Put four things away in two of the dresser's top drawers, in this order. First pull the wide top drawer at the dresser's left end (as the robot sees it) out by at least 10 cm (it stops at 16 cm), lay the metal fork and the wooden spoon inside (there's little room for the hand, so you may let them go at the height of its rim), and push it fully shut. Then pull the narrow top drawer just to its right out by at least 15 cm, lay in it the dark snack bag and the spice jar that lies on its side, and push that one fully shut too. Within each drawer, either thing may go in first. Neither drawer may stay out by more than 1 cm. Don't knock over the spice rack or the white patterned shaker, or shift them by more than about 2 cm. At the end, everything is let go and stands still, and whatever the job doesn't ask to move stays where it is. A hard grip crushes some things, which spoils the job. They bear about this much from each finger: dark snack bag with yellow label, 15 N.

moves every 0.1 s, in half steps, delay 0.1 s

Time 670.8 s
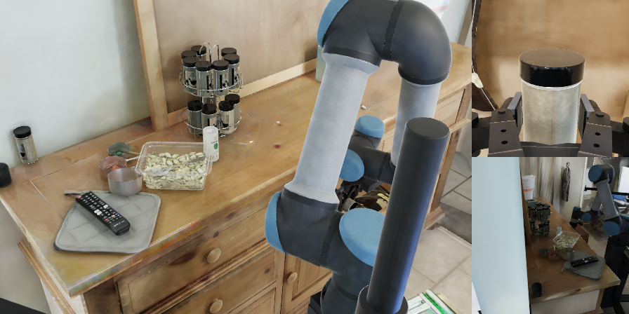C535 R583748539492599511424500436040

R495550506
R496542505
R496540505
R496524503
R498510504
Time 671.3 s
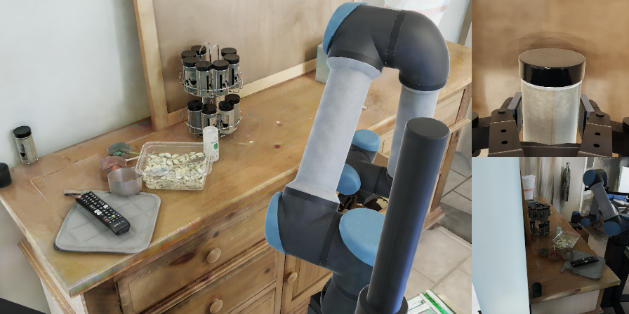C535 R582757540492599510424500436040

hold
hold
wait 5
R500500500500500500516
R500500500500500500516
R500500500500500500516
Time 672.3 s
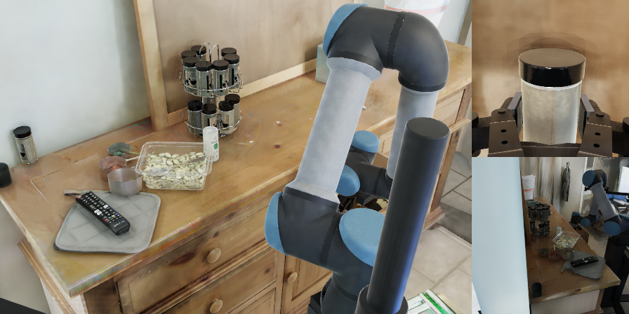C535 R582759541492599510424500435043

R500502500500500500510
R501480498
R502458496
R504420495
R506402492
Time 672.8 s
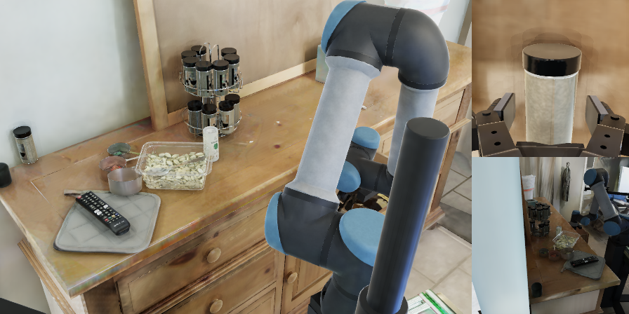C535 R582754540492599510424500435056

R511378487
R515370483
R524370474501500503500
R530378466503500504500
R551408445509500509460
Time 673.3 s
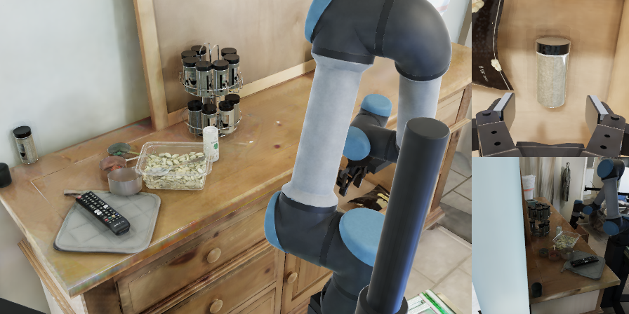C535 R585727537491599510424500435056

R567434430513500511460
R586470413517500515460
R591488408519500516460
R592504405521500517474
R589506407521502517487
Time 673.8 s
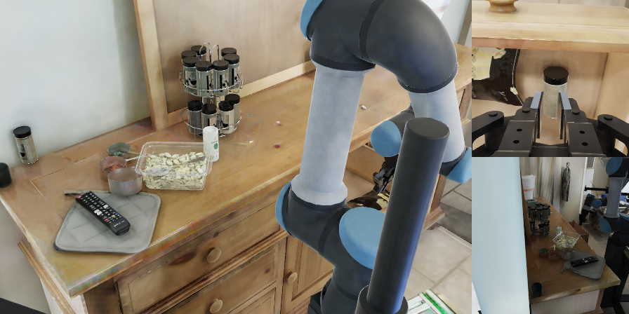C535 R602716520481596522424500435007

R569530426523502518500
R550550442524500520500
R519588469525500521500
R503610484528500525499
R489610504524500520499
